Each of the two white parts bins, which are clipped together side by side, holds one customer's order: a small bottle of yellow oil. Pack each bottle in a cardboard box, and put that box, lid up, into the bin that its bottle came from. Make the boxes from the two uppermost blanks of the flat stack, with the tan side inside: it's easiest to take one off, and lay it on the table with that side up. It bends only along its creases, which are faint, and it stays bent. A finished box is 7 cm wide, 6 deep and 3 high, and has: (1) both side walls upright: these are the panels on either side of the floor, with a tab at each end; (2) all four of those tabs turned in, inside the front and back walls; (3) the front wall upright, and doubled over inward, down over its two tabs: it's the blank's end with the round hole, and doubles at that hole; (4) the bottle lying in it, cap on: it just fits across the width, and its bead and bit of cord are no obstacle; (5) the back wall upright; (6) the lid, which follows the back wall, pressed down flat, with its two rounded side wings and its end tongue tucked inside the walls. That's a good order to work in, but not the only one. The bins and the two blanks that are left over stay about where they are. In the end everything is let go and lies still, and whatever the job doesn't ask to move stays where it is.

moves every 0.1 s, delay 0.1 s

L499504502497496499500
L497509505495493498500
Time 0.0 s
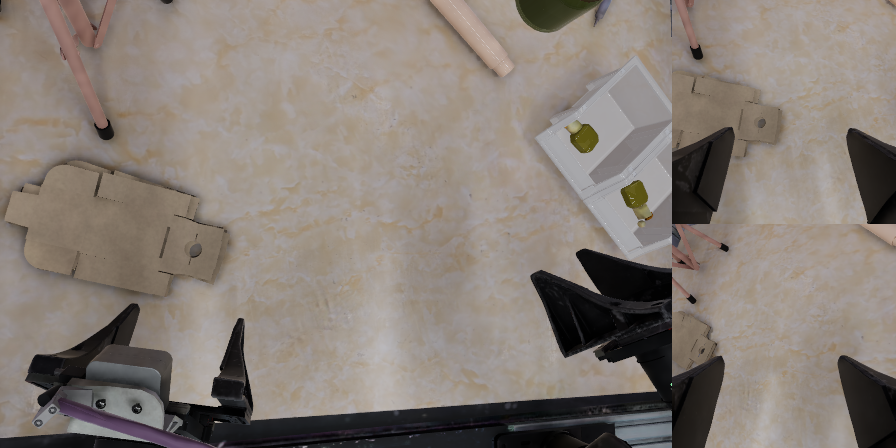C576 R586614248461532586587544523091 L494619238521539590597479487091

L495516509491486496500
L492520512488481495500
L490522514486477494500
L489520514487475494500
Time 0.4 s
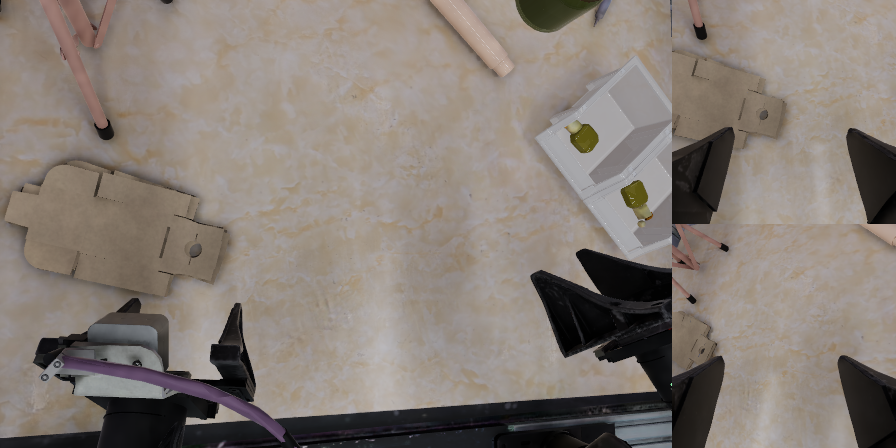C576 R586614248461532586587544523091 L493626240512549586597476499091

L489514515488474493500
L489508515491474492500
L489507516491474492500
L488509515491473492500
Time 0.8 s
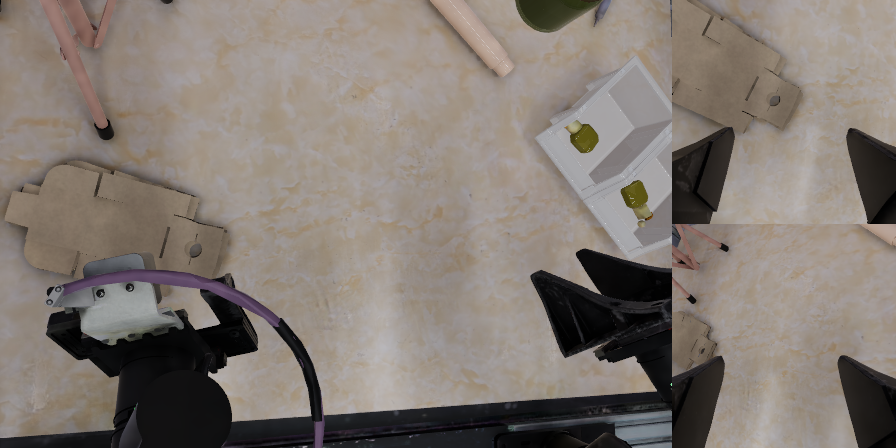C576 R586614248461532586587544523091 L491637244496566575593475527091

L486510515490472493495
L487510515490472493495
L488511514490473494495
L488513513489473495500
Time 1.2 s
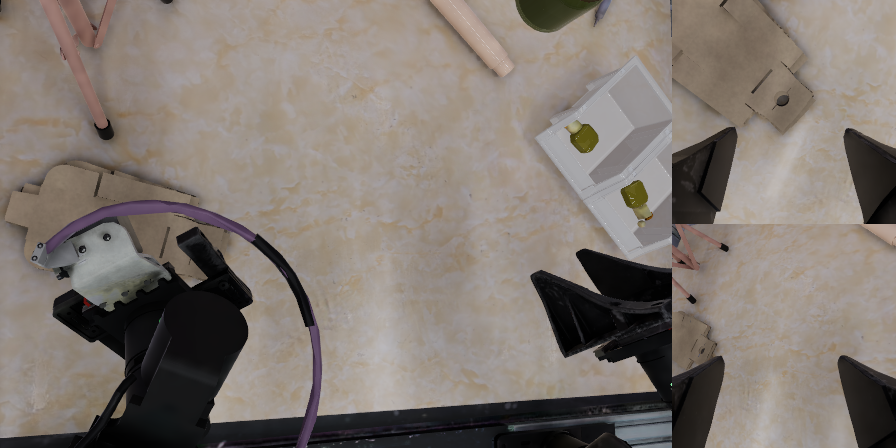C576 R586614248461532586587544523091 L489643248485575564584475548087

L488514512489473495500
L488515512489473495500
L488515510489473495500
L489516509488474495500
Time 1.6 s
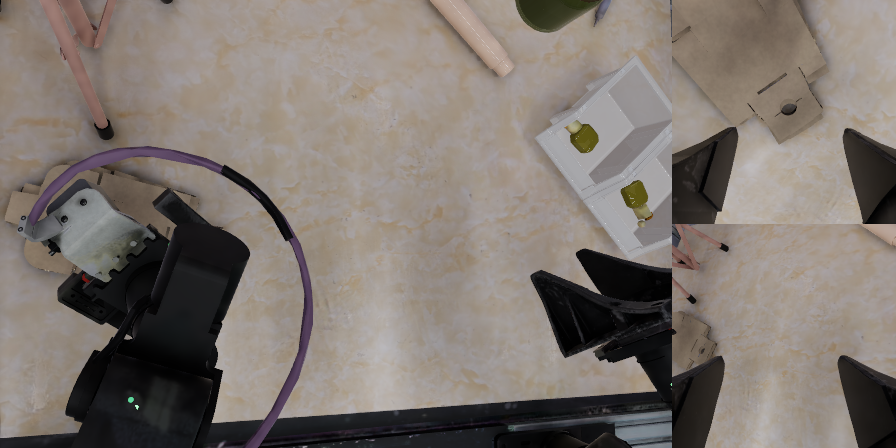C576 R586614248461532586587544523091 L487651251476585548569480570086

L492516508488475495500
L493517507487476495500
L496510503491482496500
L496508501491483496500
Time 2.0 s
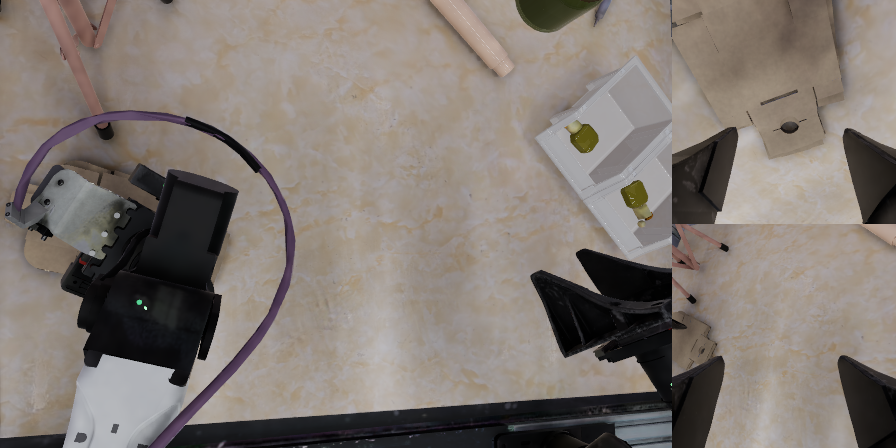C576 R586614248461532586587544523091 L485659254471591530551488585086

L497506499492485497500
L497506501492485497500
L497506500493487498500
L497505498493489498495
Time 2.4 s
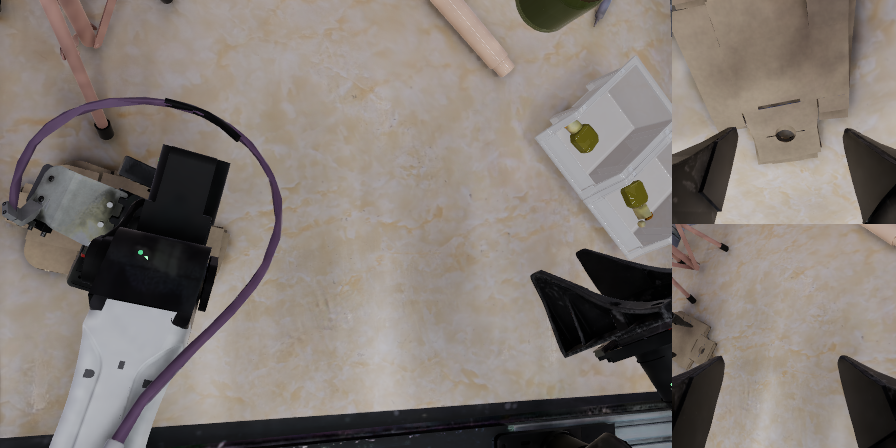C576 R586614248461533586587544523091 L485663255471594519538493592086

L497503498494490498495
L497503499494490498500
L497503499494490499500
L497502499494491499500
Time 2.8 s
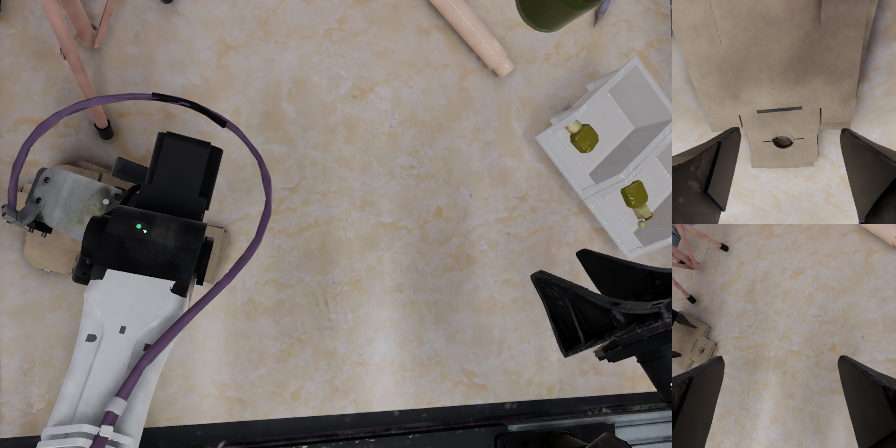C576 R586614248461533586587544523091 L484666255472595512530497595081

L497498498496494500500
L497496497497496500500
L497494497498497500500
L497494498498497501500
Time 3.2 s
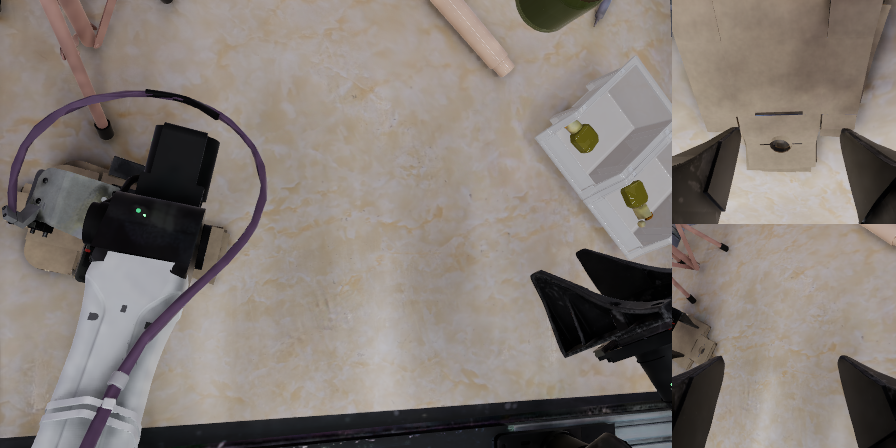C576 R586614248461533586587544523091 L485667256473596508526499596081

L497494498498498501500
L496494498
L497495498
L497497498
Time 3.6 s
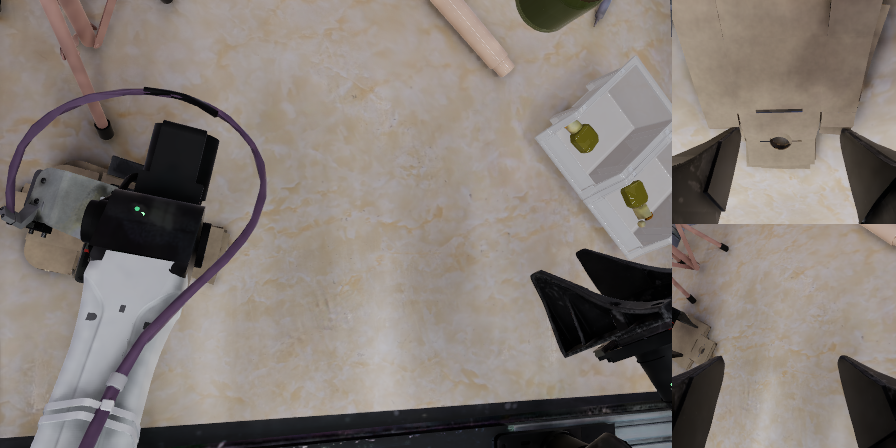C576 R586614248461533586587544523091 L484666256473596507525500597081

L498499498
hold
hold
hold
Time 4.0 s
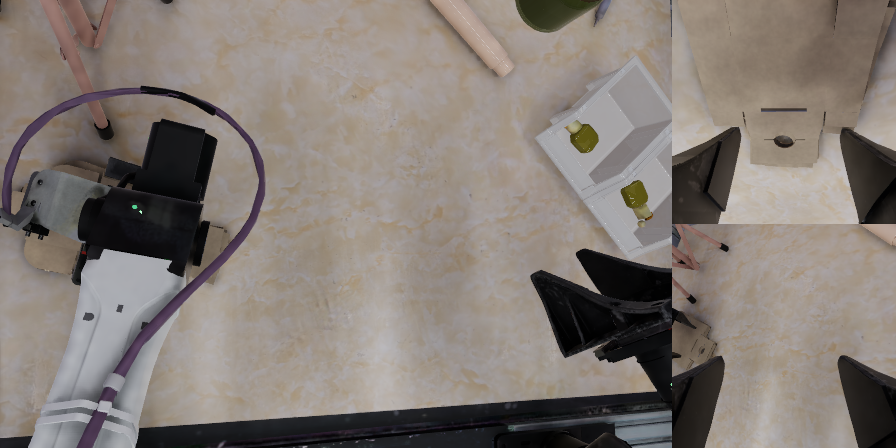C576 R586614248461533586587544523091 L484666255473596506524501597081

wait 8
L499503500
L500505498
L500508496
L499511494
L499512492
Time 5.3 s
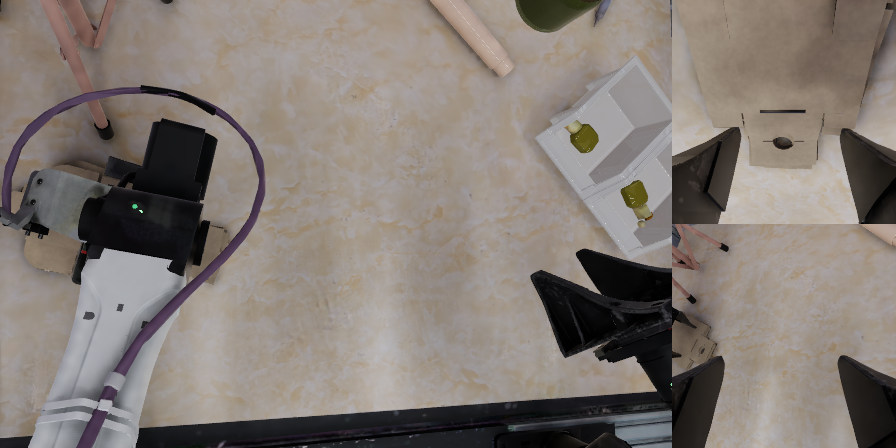C576 R586614248461533586587544523091 L484666255472596507524500597081

L499513492499501500491
L499513493499501500491
L499511493499501500493
L499509494
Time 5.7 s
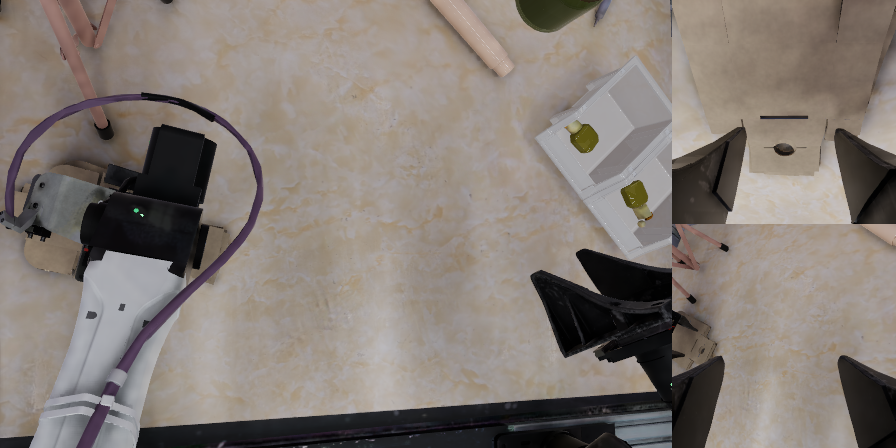C576 R586614248461533586587544523091 L484668255472596507524500597072

L499507493
L499507492
L499507491
L499507491
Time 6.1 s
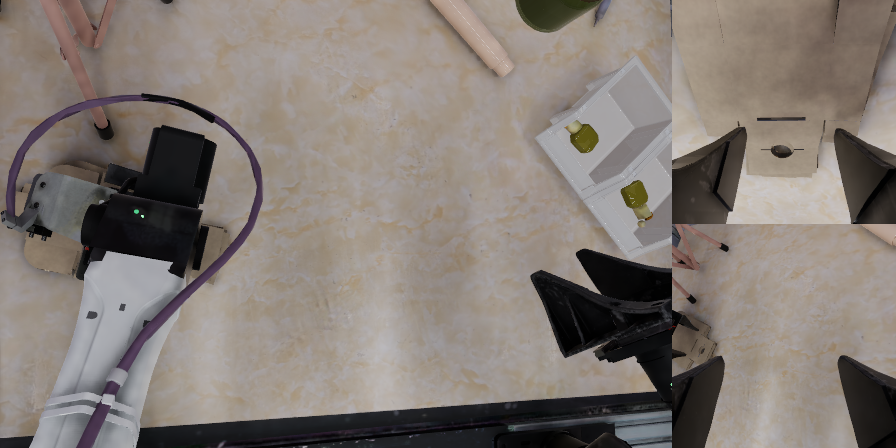C576 R586614248461533586587544523091 L484669255472596508524499597072

L499505493
L500502497
hold
hold
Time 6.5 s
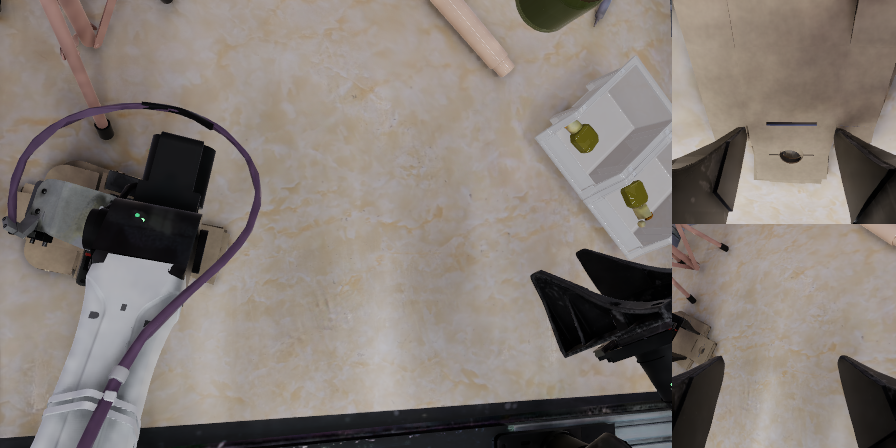C576 R586614248461533586587544523091 L483671253472596506524501597072

hold
L500502500
L500504500
L500507500
L501509501
L501507501
L501506501
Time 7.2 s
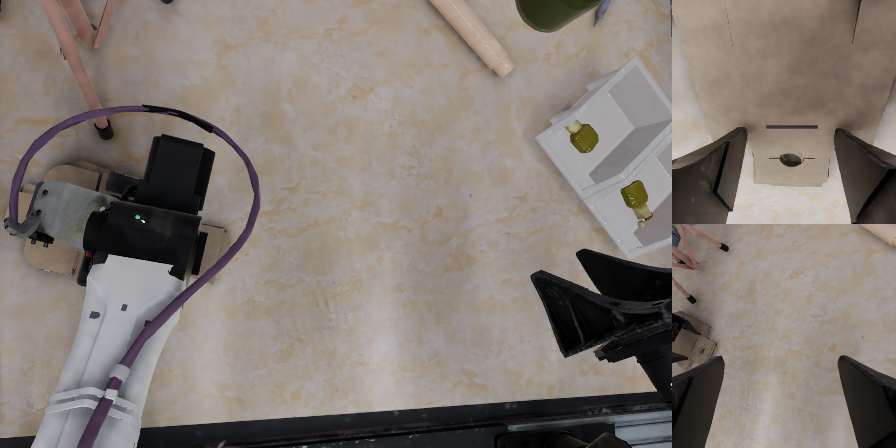C576 R586614248461533586587544523091 L484672253472596506524501597072

L500504500
L500504500
L500503499
L500503499
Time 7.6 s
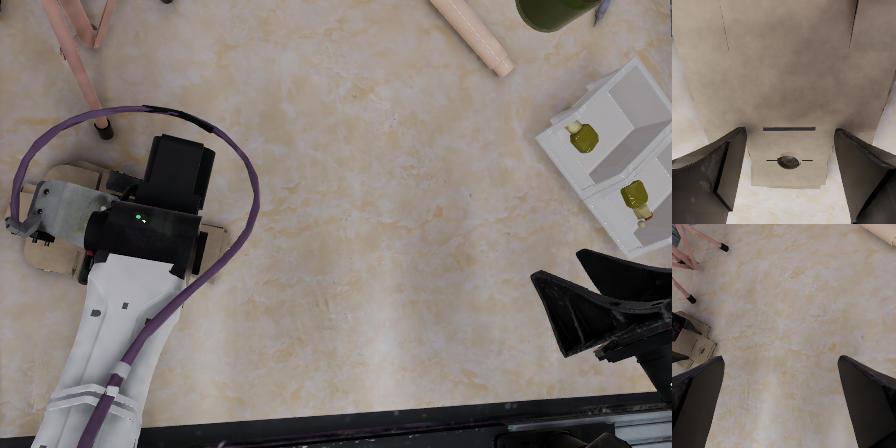C576 R586614248461533586587544523091 L484672254472596507525500597072

L500503499
L500502499
hold
hold
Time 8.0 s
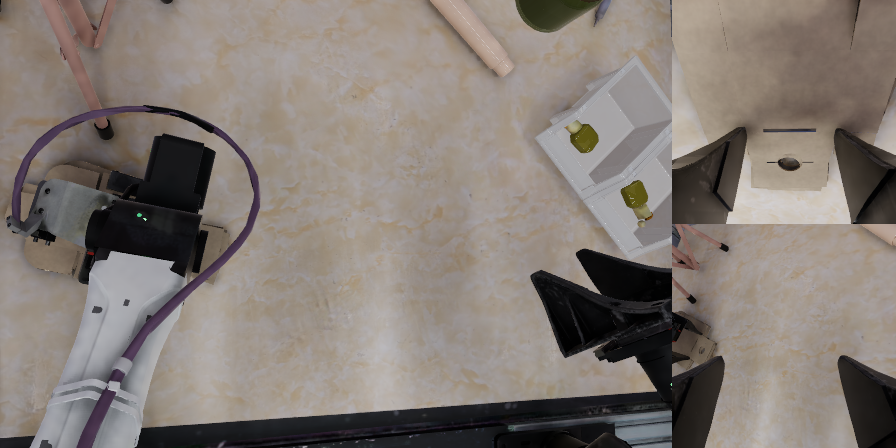C576 R586614248461533586587544523091 L484673254472596506525501597072

hold
L500502500
L500503500
L500503500
L500503499
L500502499
L500502499
L500502499
L500502499
L500502499
L500502499
L500502499
L500502499499500500479
L500502499499500500479
L500502499499500500485
L500502499499499500493
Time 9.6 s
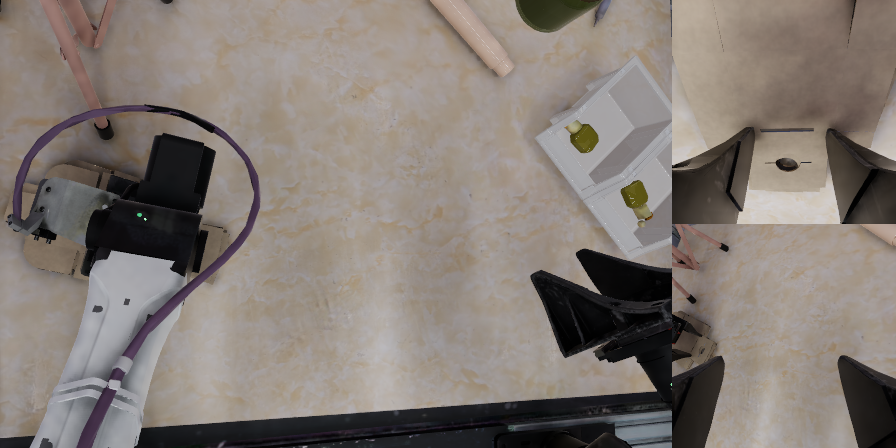C576 R586614248461533586587544523091 L484673254472596507525500597059

L500502499499499500493
L500502498499499500493
L500502499
L500502499
L500502499
L500502499
L500502499
L500502499
L500502499
L500502499
L500502499499500500506
L500502499
L500502499
L500502499
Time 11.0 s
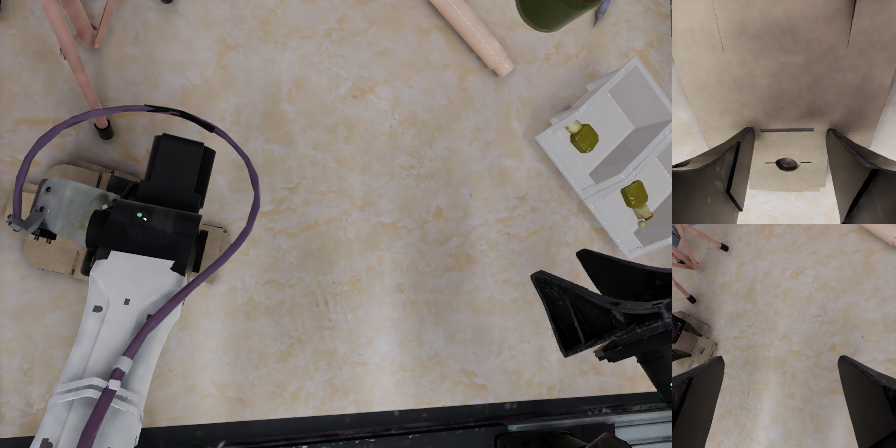C576 R586614248461533586587544523091 L484673254472596507525500597059

L500502499
L500498499
L500494500
L500486500
L500477501
L500468501
L501460504
L501465505
L501472504503500500500
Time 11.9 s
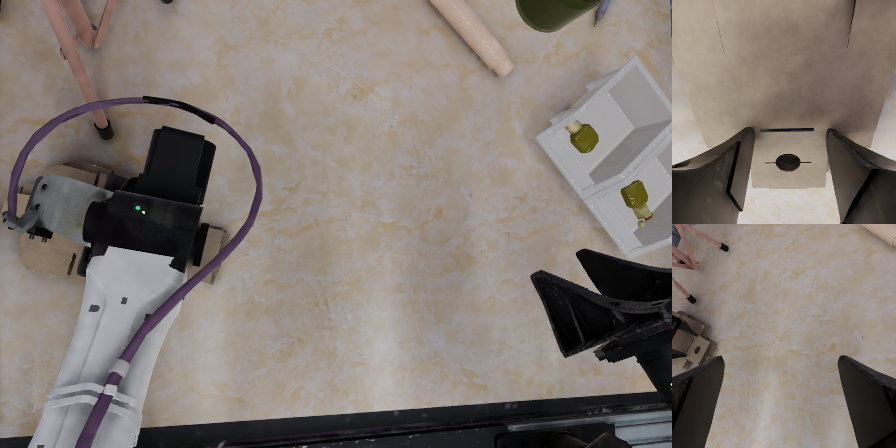C576 R586614248461533586587544523091 L484669254472596504525503597059

L501478502503500499500
L501479504504500499500
L502479507505500499500
L502479508506500499500
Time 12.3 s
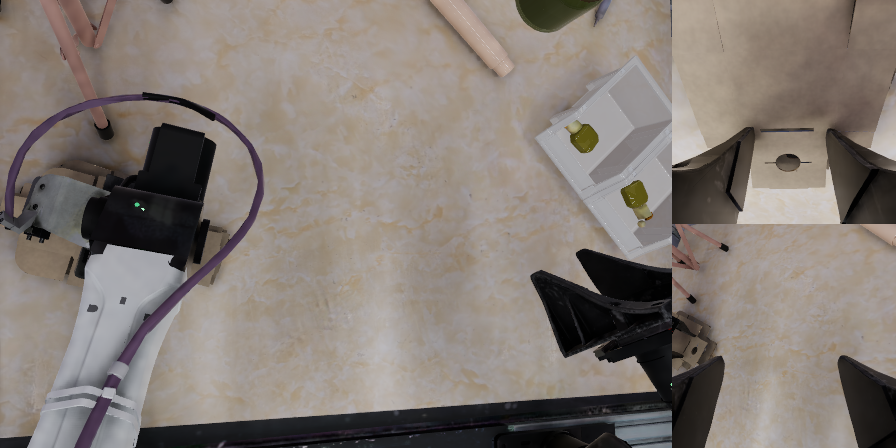C576 R586614248461533586587544523091 L483668252471596502525506597059

L502481508506500499500
L501486505504500499500
L501493502
hold
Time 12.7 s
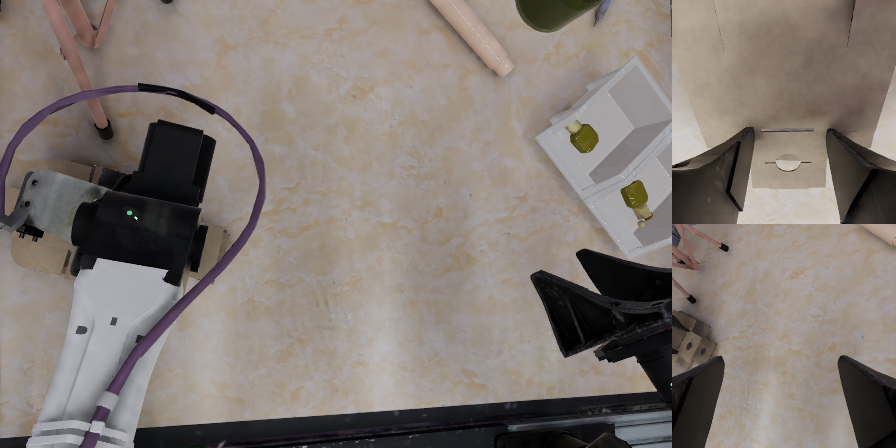C576 R586614248461533586587544523091 L484663254472596507525500597059

L500503500
L500503500
L500503501
L500503501
L500503500
L500503500
L500503501
L500503500
L500503500
L500502501
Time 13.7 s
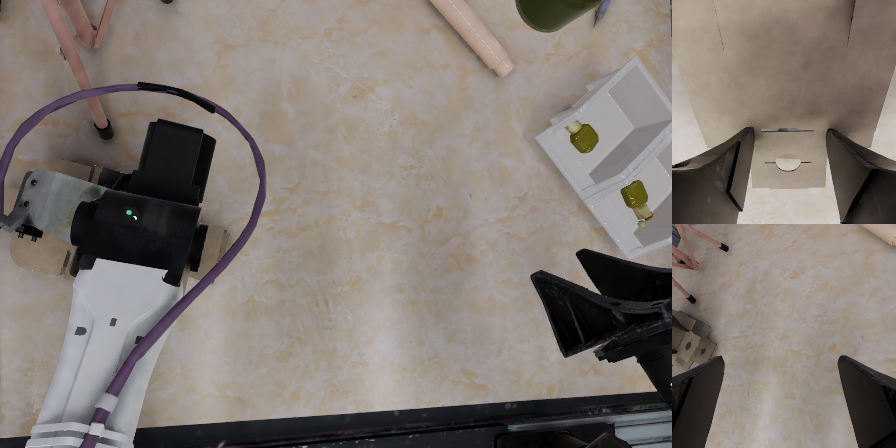C576 R586614248461533586587544523091 L484662254472596506525501597059

hold
hold
hold
hold
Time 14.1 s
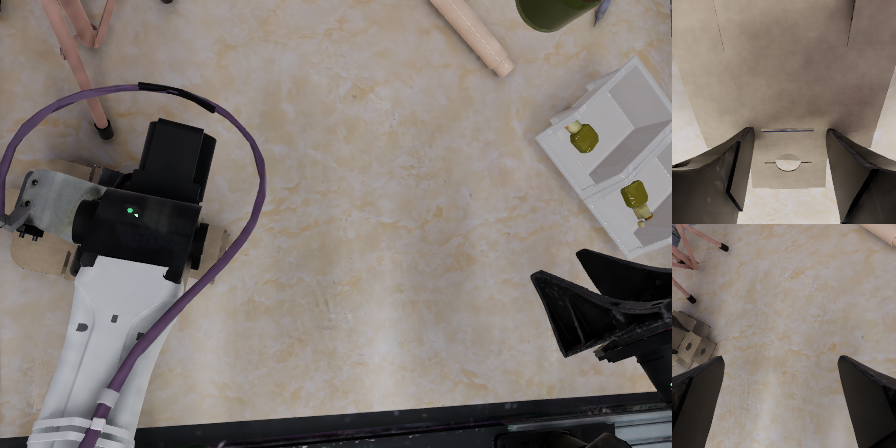C576 R586614248461533586587544523091 L484663254472596506525502597059

hold
L505500498
L511501496
L524502492
L535504489
L543505486500505500500
L543505484499510500500
L538504483499516500500
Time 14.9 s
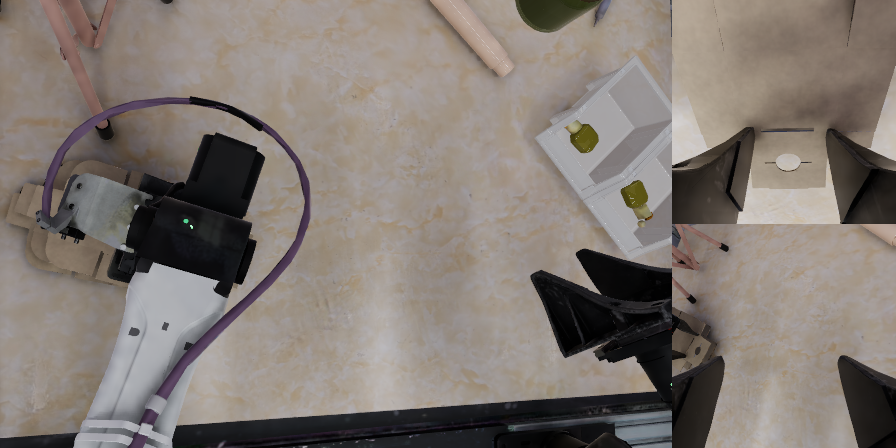C576 R586614248461533586587544523091 L494663252473596509532500595059

L534503484498520500500
L532504484498523500500
L532504484497526500500
L533504483497528500500
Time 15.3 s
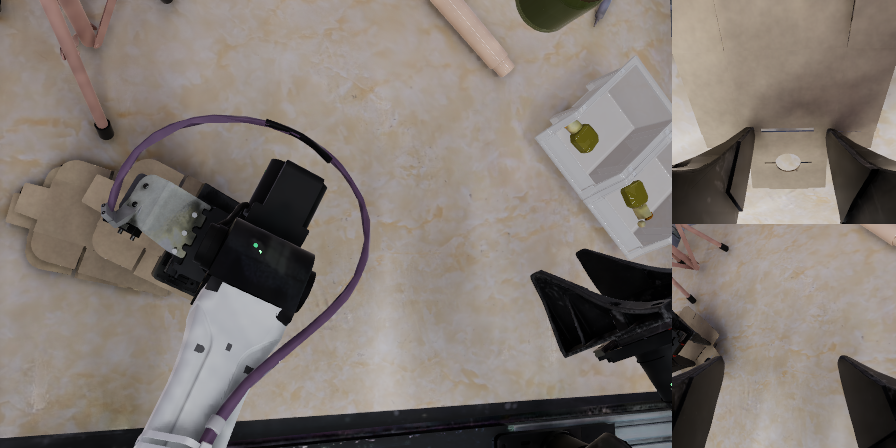C576 R586614248461533586587544523091 L506663248476596514552501585059

L534504483497529499500
L534504484497529499500
L535503485497529499500
L535502485497529499500
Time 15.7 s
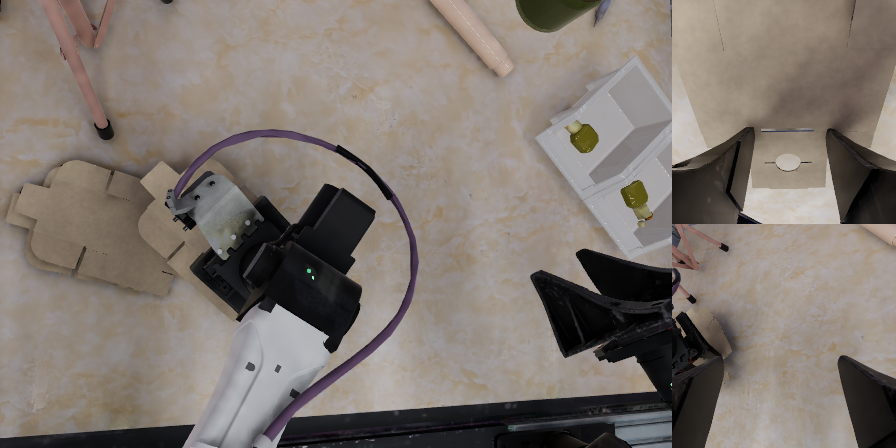C576 R586614248461533586587544523091 L516665244480596518574503567059

L537501486497529498500
L538498487498530497500
L539498488498530497500
L539498487498530497500
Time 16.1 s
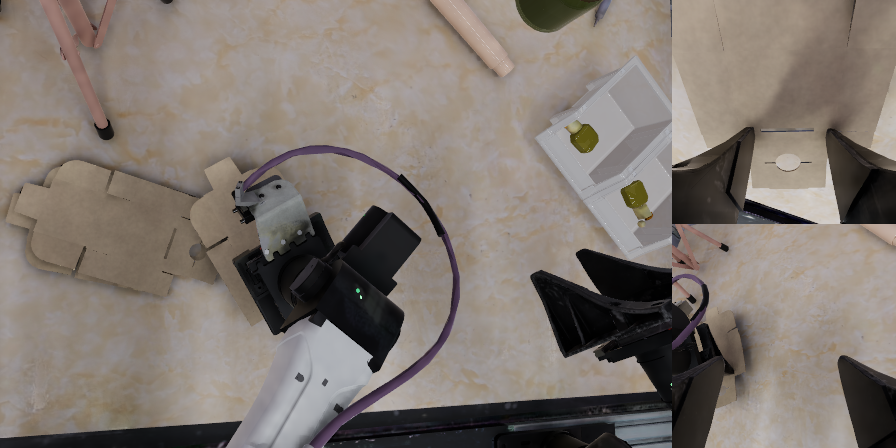C576 R586614248461533586587544523091 L524665240485597520588505547059

L539499487498530497500
L539499486498530497500
L539498486498530498500
L539499486498530497500
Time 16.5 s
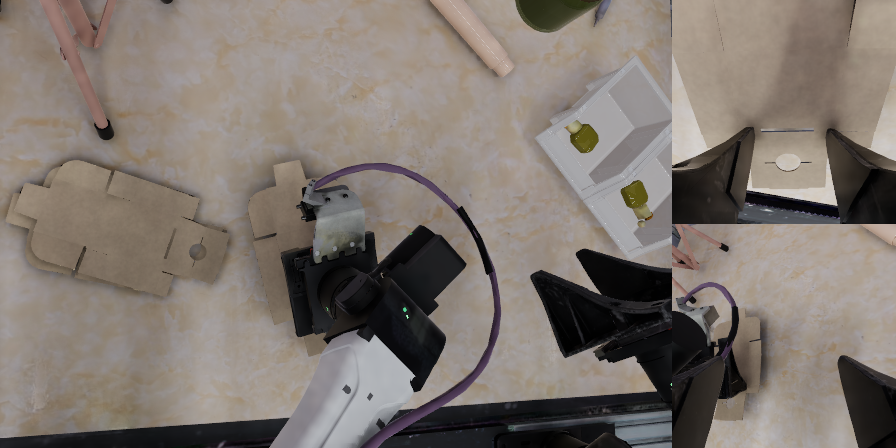C576 R586614248461533586587544523091 L535665237491597521598504520059

L539499486498530497500
L537500485498530497500
L538501485498530497500
L535504486499527497500
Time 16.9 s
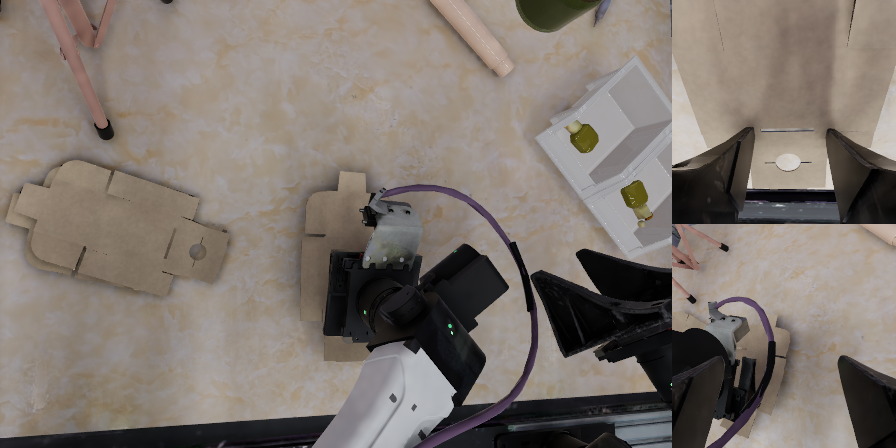C576 R586614248461533586587544523091 L545666233498598520600504491059

L531507488499524497500
L521512491501517496500
L514515495503510496500
L510514497504506495500
